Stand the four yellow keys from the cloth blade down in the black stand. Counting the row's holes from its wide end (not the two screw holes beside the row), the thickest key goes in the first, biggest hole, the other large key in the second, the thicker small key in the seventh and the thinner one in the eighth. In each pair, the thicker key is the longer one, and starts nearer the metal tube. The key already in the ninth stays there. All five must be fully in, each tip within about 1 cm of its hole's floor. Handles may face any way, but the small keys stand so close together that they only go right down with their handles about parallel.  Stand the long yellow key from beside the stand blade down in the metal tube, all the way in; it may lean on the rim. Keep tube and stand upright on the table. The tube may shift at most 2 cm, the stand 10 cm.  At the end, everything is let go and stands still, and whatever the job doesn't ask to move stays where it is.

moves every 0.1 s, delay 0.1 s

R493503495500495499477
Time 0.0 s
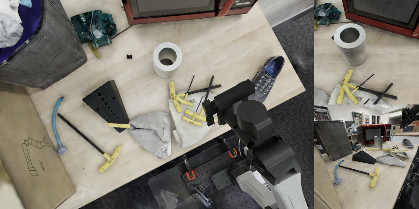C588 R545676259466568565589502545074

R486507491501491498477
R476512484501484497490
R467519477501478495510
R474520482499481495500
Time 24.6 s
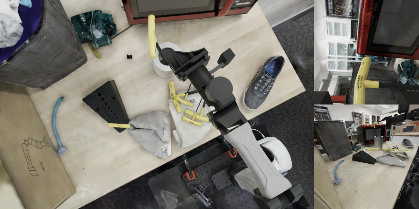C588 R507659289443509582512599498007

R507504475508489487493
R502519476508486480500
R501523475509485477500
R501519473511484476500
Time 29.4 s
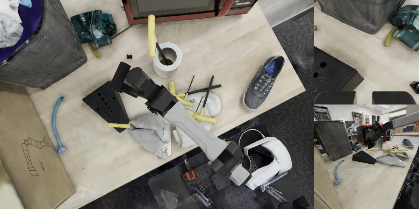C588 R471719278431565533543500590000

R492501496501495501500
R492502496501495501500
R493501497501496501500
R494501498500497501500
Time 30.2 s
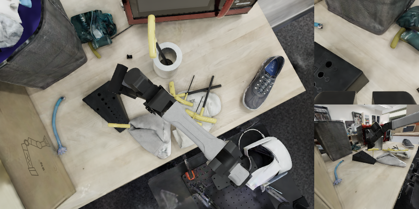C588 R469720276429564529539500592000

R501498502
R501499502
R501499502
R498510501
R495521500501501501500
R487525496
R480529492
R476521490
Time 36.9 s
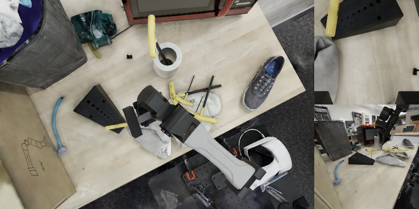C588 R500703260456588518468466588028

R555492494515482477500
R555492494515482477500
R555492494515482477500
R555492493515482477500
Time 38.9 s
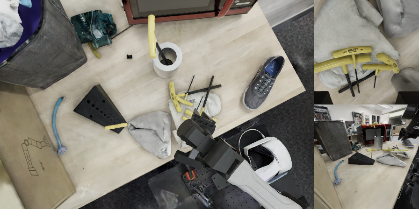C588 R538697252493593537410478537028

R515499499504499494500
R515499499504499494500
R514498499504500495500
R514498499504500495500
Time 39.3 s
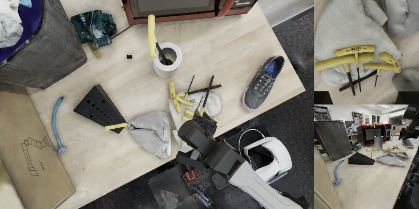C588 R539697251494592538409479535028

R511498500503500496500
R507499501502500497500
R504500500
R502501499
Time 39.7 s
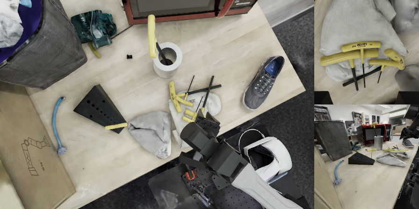C588 R542696251497591541408481535028

hold
hold
hold
R499511504498500501500
R499522509497501500500
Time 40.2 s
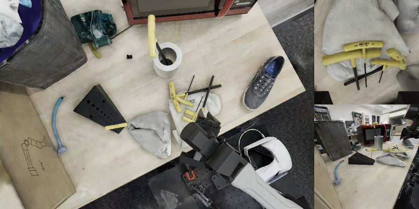C588 R543697251498591541408483535028

R498531515497501501500
R493531519498501503500
R487528521499500505500
R483526520499500506500
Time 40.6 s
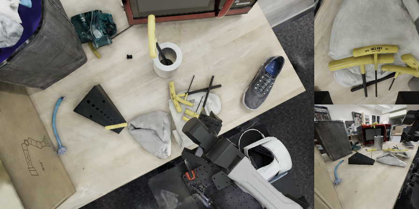C588 R547705253504593537408488538028

R482523518499499506500
R483521516499499506500
R484516513500499505500
R485515512500499505500
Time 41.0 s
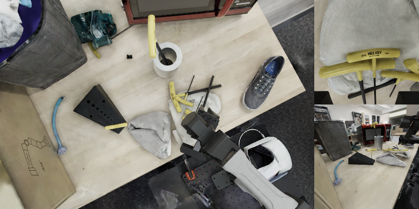C588 R546709256503593537408488538028

R486515511500500505500
R487516512499500504500
R488517512499500504500
R488517512499500504500
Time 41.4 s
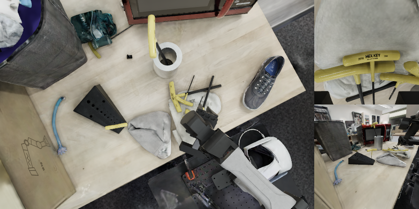C588 R545712257502593537408487538028

R488515510499499504500
R488512509499499504500
R488510508500499505500
R488509508499500505500
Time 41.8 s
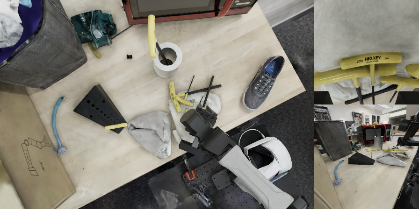C588 R545713258502593537408487537028

R489509507499500504500
R490506507500500504500
R492502505500500503500
R496500503
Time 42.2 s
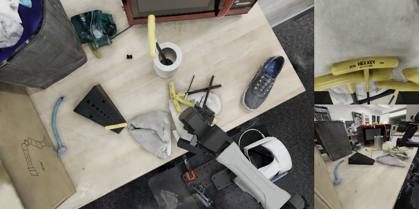C588 R543716259500593536408485537028

hold
hold
hold
hold
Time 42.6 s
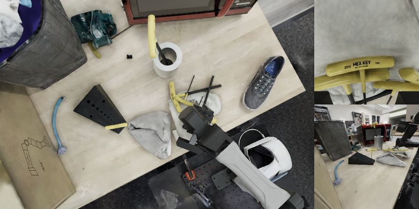C588 R542716260499593536409484537028

R500499500500500500471
R500498500500500500471
R500498500500500500485
hold
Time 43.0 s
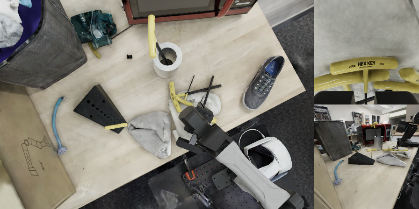C588 R542716260499593536409484537002

hold
hold
R500485500
R500472500
R499457498501501500498
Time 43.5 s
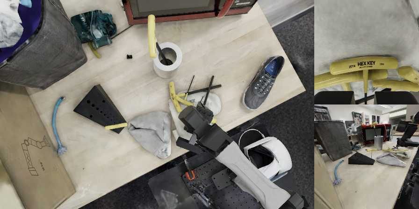C588 R542714260498593537409483537002

R500452494500501500498
R493459485503505502498
R486466478505510505498
R478474472508514508498
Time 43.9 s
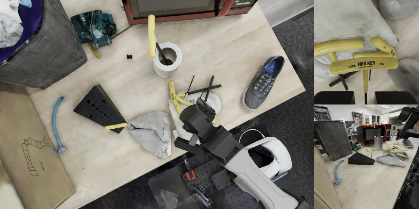C588 R537697262491590543411474536002

R477473474511517510498
R478471479514521513498
R478469483516522515498
R476470485516523516498
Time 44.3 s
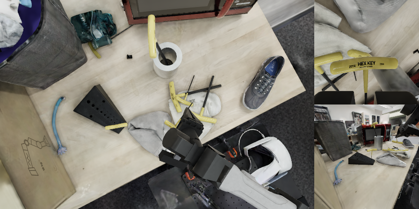C588 R525688252485583554419458541002

R474471487516523518498
R484478494513519515498
R484480494513518517498
R480480492514518519498
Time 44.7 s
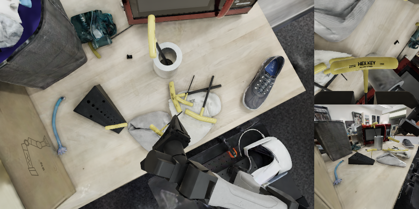C588 R517683247483575564430445546002

R472478489514519523498
R465479485514518526498
R467483486513518528498
R470485488513518529498
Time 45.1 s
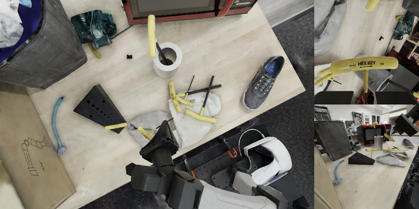C588 R507679242480565574447430547002

R471488488511517530498
R470489487511516532498
R469490486510516533498
R468491486510515533498
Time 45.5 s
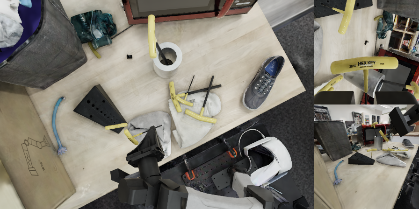C588 R498679238476553582470416545002

R468494486509514533498
R469496485508514534498
R469499485507514535498
R469501484506513535498
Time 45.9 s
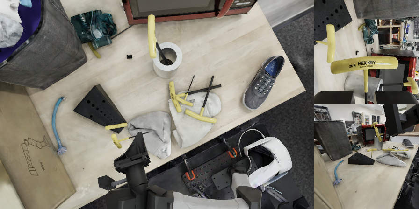C588 R487680232472538588501408540002

R469504484505512535498
R469506484504512535498
R470510484502511535498
R470514483501511535498
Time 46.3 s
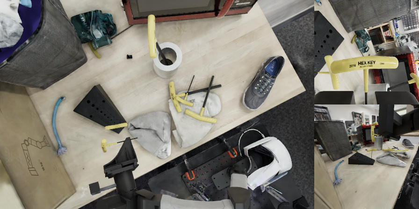C588 R477685228471528592529412536002

R471516483501510535498
R471518482500509536498
R472519482500509536498
R473524482500509535498
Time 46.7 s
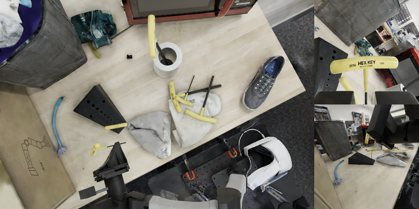C588 R468690224470520593553422534002

R473528483499509533498
R474530482499508533498
R476529484499508531498
R480525486499507530498
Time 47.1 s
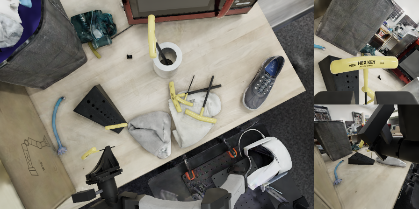C588 R459698219470513595574441531002

R485520488499506525498
R492519494499505519498
R497518497499505514498
R500518499500504509498
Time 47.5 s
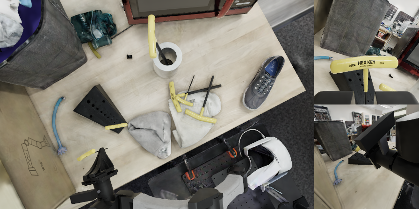C588 R452704217471507595586457529002

R502519500500504506498
R503520501500503504498
R504519500500503503498
R504519501500503502498
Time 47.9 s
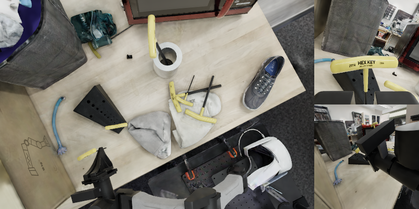C588 R451707217471506596588463529002

R504519502500503502498
R505518502500503501498
R506516502
R506514502
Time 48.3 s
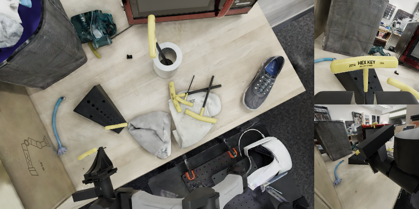C588 R450709217471506596589465529002

R506513502
R506513502
R506511501
R504507501
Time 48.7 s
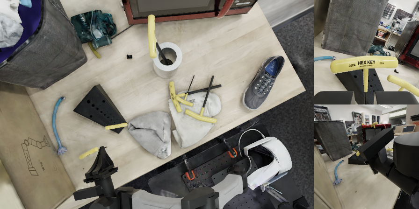C588 R451711218472506596589464528002

R502502500
hold
hold
hold
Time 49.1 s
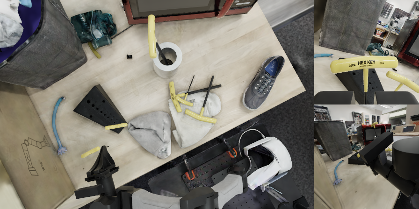C588 R452713218474505596590464526002

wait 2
R501500512500503500498
R503500523501507501498
R504501536501511501498
R504500542501513502498
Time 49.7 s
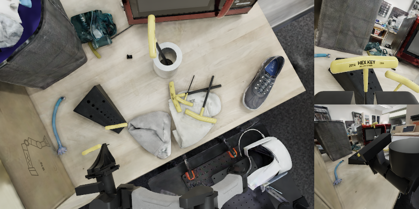C588 R453714222478505597591465523002

R502494530501509502498
R500491524501507502498
R498490519501506502498
R496491517501505501498
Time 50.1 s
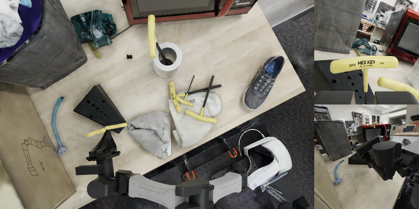C588 R455716234490504599594467511002

R498494516501504500498
R501495517501504500498
R501495515501503500498
R499494512501503501498
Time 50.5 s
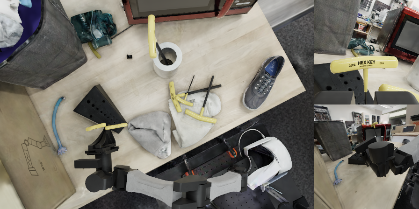C588 R456717239494504600594467507002

R497492506
R499491503
R502492501500501502498
R505493502
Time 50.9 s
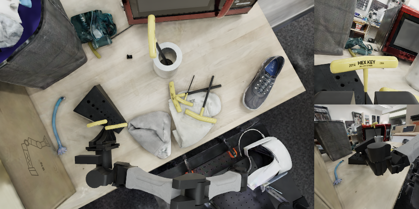C588 R456717241496503600594467505002

R507494502500501502498
R507494502
R506492502
R505492501
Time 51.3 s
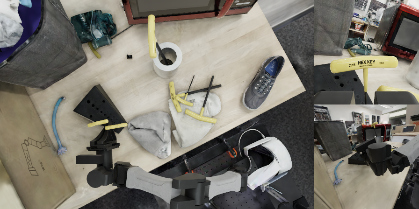C588 R456718241496503600595470504002

R505492501
R505492501
R504492502
R503492501
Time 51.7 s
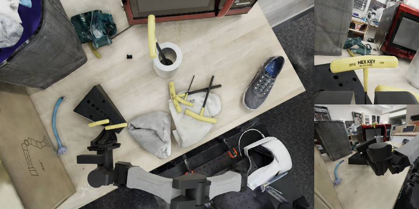C588 R457718241497503600595470504002

R502491501
R500490499
R500490499
R499492499
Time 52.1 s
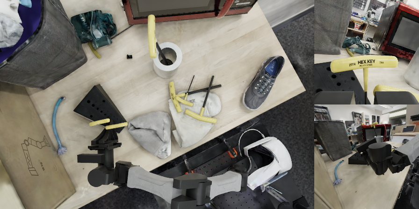C588 R458718241497504600595468504002

R499495500
R498499499
R498500499
R498500499
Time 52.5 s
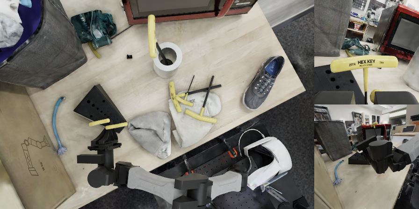C588 R458716241497503600595469504002

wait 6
R498502500
R498504500
R498506500
R498508500
R498510500500500499498
R498512500
R498514500
R498515500500500498498
R498515500
R498515500
R498515500
R498515500
R498514500
R498513500
R499507500
hold
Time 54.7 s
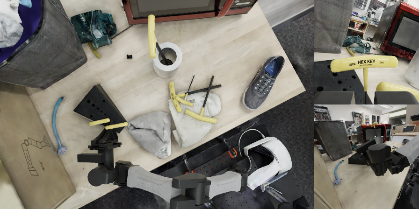C588 R457720241497504600594467504002

hold
hold
R500498500499500507498
R501497500499500513498
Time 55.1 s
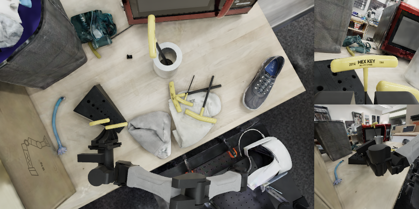C588 R457720241497503600595468504002

R503497500499500518498
R505496500500499520498
R506496500500499521498
R506495500500499521498
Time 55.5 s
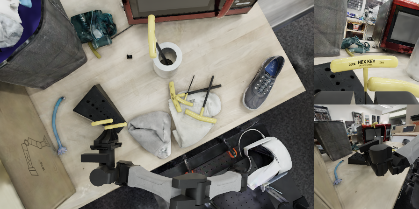C588 R458721241498503600599484502002

R505494500499499516498
R504493501499499511498
R503491501500499507498
R504491501500498505498
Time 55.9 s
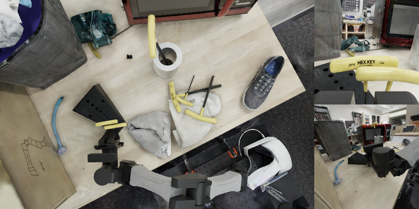C588 R458723241498503600600494502002

R504494501500498504498
R504496501
R504498501
R504499500
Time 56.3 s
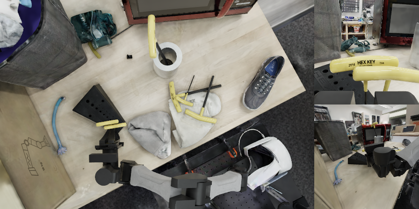C588 R458723241498503600600497502002

R504499501
R504499501
R504499500
R504499501
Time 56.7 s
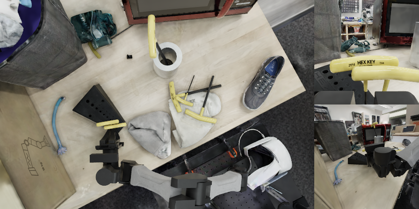C588 R458723241498502600600498502002

R504499501
R504499501
R504499501
R503499501
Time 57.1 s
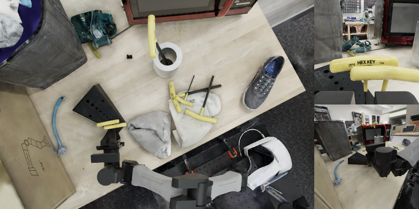C588 R458723241496503600600499504002

R503499501
R503499501
R502499501
R502499501
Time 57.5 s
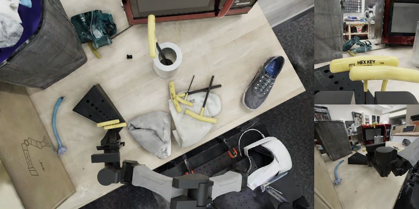C588 R458723241495503600600499505002

hold
hold
hold
R501498500500501499514
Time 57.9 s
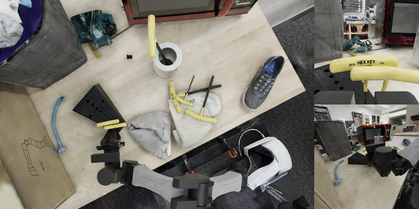C588 R458723241495503600600498505002

R501496500500501500507
R501496500500501500506
R500495500500501502495
R500495500500501502505
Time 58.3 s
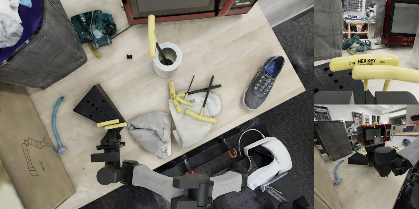C588 R459723241496504600600495504005

R498494500
R498495500500500503500
R497495499500500504500
R497494500500500504500
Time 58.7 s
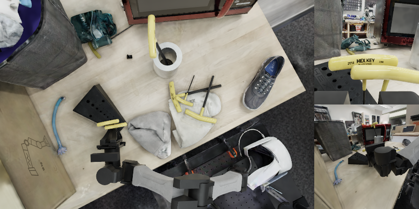C588 R459724241496504600600494504008

R497495500500500503500
R497495500
R497495500
R498495500
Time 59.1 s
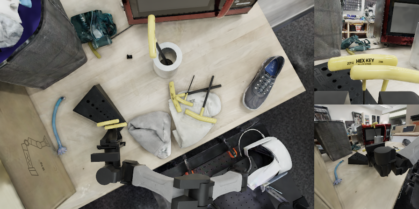C588 R459723241496504600600495504008

R498495500
R498496500
R498496500
R499497499
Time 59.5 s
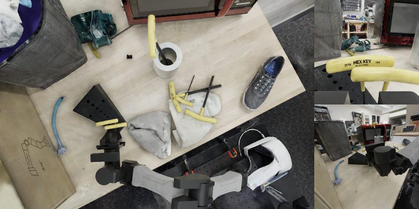C588 R459723241496504600600496504008

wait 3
R500495498
R499492496
R498488488501498501505
R498486479501497500505
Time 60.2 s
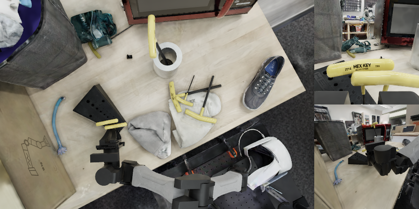C588 R459721241496504600600498504008

R498480468500492500500
R498475456500487499500
R501472454500483495518
R503474457500481491518
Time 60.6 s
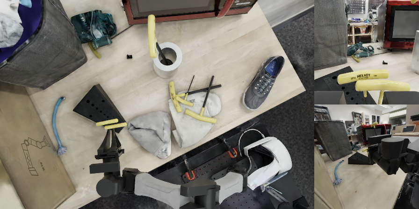C588 R458710231488503599599502512021

R509485478500483481509
R514496495500485472500
R518505507500487466500
R521511513500488462500
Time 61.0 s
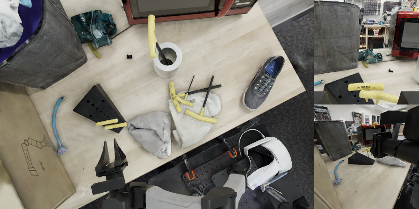C588 R461699226476504597597496524030

R523513515500489460500
R524513514499488459500
R524512513499488459500
R523509512499487460500
